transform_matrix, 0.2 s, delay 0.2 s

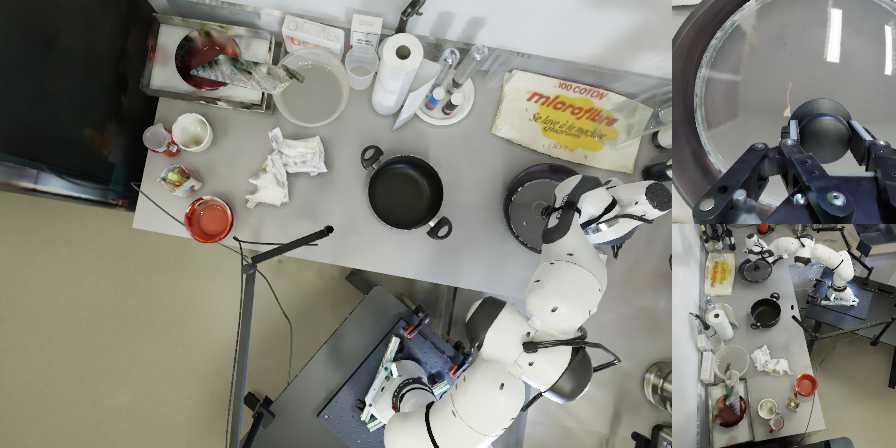R 738 10 76, -3 -4 -100, -63 78 -2, 46. Camera 212 496 1090, 3 3 -100, 66 -75 0
matrix: -0.780 -0.626 -0.026 0.738 -0.624 0.780 -0.043 0.010 0.048 -0.018 -0.999 0.076; gripper: 0.046

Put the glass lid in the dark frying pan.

matrix: -0.769 -0.639 0.001 0.749 -0.639 0.769 0.002 0.020 -0.002 0.000 -1.000 0.055; gripper: 0.006
